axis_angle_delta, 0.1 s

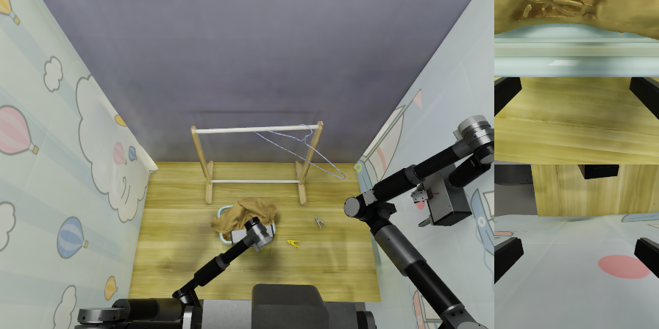R 349 -409 467, -6 2 -100, 100 0 -6, 82. L 325 59 62, -1 0 -100, 18 -98 0, 82. Camera 58 56 1307, 45 2 -89, 3 -100 -1

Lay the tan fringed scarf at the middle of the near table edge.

right position: 0.0 0.6 -0.6; rotation: -0.01 0.02 1.00 3.6; gripper: 4.2
left position: -0.2 0.1 1.1; rotation: 0.74 0.67 0.05 1.0
